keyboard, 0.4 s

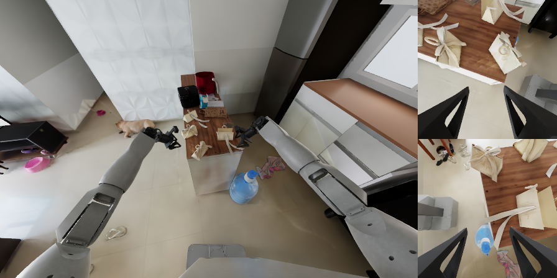R 194 657 554, -58 81 2, 1 -1 100, 79. L -221 665 552, 56 76 32, 49 0 -87, 67. Base. Camera 787, 0 75 66, 100 0 0

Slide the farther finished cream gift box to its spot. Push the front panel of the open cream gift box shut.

R> x1 B 18 0 0.0
